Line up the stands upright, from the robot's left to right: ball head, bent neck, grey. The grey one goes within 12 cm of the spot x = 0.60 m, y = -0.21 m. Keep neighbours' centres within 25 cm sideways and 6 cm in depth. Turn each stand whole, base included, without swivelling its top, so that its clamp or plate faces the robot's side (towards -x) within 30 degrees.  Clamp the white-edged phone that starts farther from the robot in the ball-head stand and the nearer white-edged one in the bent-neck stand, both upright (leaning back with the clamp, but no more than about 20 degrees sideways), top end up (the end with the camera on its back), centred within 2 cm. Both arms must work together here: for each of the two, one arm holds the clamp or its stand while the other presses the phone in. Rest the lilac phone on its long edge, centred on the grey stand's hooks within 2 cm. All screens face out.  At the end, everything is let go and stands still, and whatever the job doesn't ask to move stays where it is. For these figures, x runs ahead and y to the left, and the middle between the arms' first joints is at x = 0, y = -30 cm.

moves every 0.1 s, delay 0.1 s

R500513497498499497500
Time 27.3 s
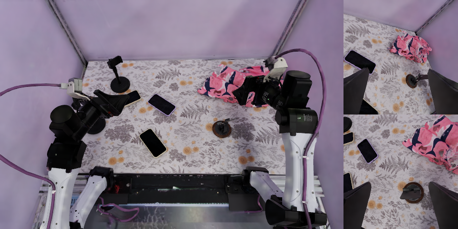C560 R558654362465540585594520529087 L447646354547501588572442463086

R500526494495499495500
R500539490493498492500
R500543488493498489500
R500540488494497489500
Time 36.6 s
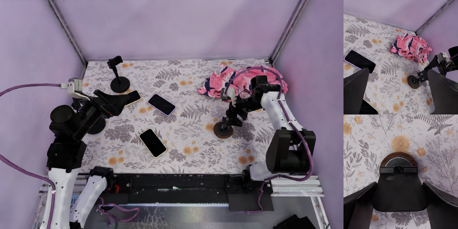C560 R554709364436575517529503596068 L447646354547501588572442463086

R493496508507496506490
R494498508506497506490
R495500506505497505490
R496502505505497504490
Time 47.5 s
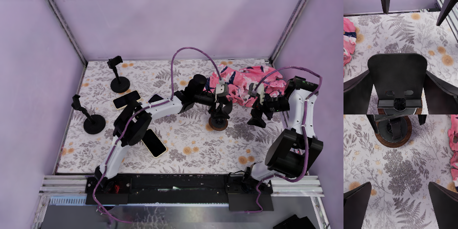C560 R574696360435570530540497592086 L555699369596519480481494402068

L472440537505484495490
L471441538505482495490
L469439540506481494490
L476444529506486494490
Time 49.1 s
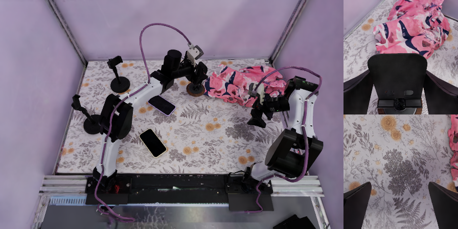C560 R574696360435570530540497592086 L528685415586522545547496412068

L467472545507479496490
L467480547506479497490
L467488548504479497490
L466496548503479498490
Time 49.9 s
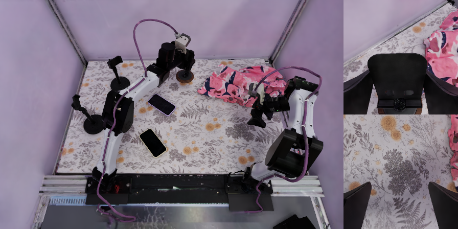C560 R574696360435570530540497592086 L513687440564522574576498435068

L466497544506479497490
L473491534506484497490
L473492533507485497490
L473493533507485497490
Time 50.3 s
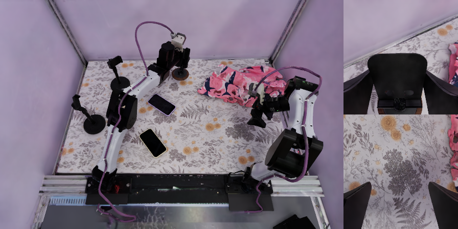C560 R574696360435570530540497592086 L507695450550523583586499448068

L475492531507486497490
L475499531507486497490
L475504530507486497490
L480495524508489496490
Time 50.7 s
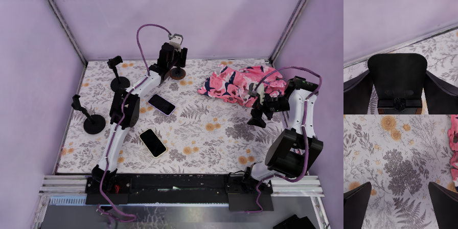C560 R574696360435570530540497592086 L502702457541524588591500458068

L484494519509492496490
L488490515509494496490
L490483513510496495490
L491488511509496496490
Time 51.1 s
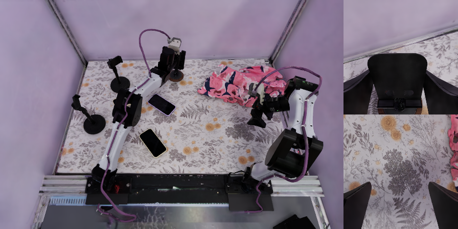C560 R574696360435570530540497592086 L500709460535525590593500464068

L491494509508497496490
L490498508507497497490
L491500507506497497490
L491497507506497498490
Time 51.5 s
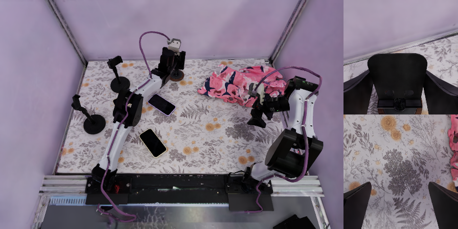C560 R574696360435570530540497592086 L500711461535522591593500464068

L491495507506497497490
L490498506505498498490
L490501505505498498490
L491503505504498499490
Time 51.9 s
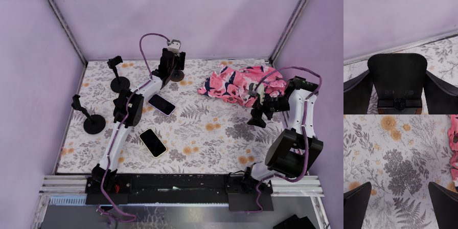C560 R574696360435570530540497592086 L500711462535520592594500465068

L490503505503498499490
L490503504502498499490
L490503504502498500490
L490503504
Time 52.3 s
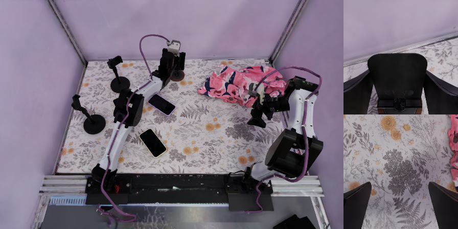C560 R574696360435570530540497592086 L500711462535518592593499465068

L490503504502498500490
L490503503
L490503503
L491503503
L492503502
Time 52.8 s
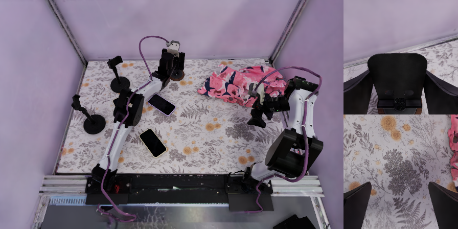C560 R574696360435570530540497592086 L500711463535515592594499465068

L494503501
L496503500
L498503499
L499503499
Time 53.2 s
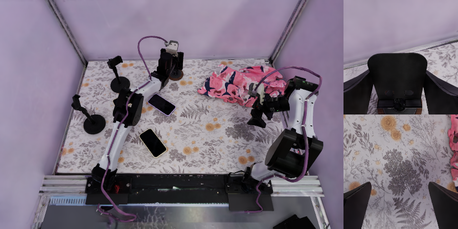C560 R574696360435570530540497592086 L498711464534515593594499466068

L499503499
L499503499
L499503499
L499503499
L499503499
L499503499
L499503499
L499503499
L500503499
L500503499
L500502499
L500503499
L500503499499499500519
L500503499499499500519
L500503499499499500519
L503494500
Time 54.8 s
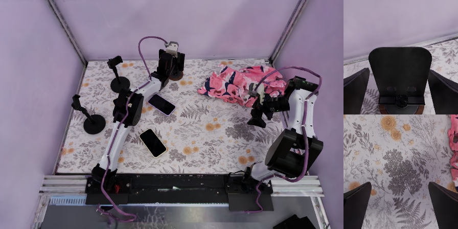C560 R574696360435570530540497592086 L497715463532519593595500468085

L506486502504502497500
L507484502505502497500
L507485502505502497500
L506485502505502497500
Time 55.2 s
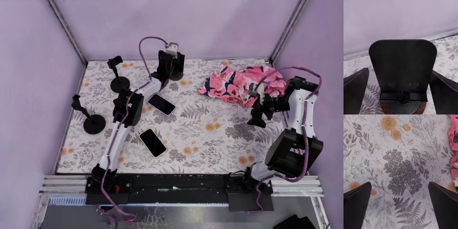C560 R574696360435570530540497592086 L496716463531521593595501468086

L506487502504502497500
L504489499503502498500
L502491495
L500492491
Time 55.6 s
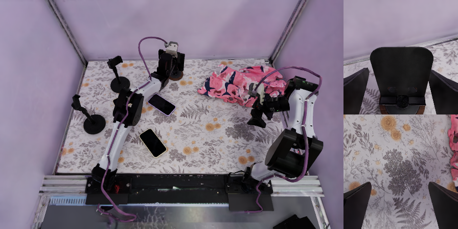C560 R574696360435570530540497592086 L497713463532517593595500468086

L498493486
L498484483
L498471482503501498500
L499464482504501497500
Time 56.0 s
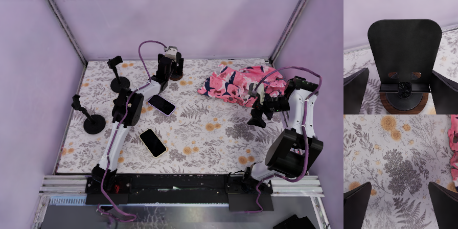C560 R574696360435570530540497592086 L495719460531521593595501468086

L498464482504501497500
L497469481504500498500
L497474479503500498500
L496479477500498498500
